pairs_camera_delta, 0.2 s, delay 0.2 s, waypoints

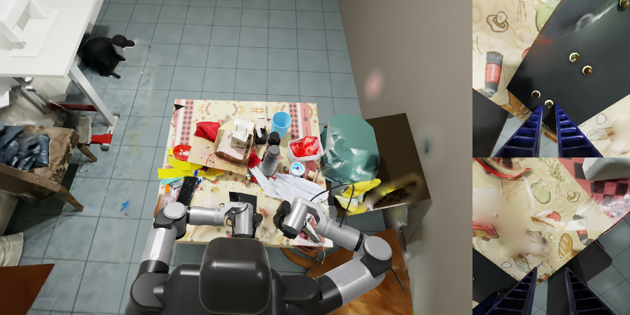R 206 339 1155, -1 42 91, 69 66 -30, 35. L 36 362 1214, -1 41 91, 73 -62 29, 18. Camera 1274, 1 -42 -91

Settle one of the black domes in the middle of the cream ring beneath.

R: position x=+0 y=+0 z=+0 rotation rx=+0.2 ry=-0.1 rz=+0.0 grip=+1 | L: position x=+0 y=-4 z=-7 rotation rx=+0.0 ry=-0.1 rz=-0.2 grip=+1
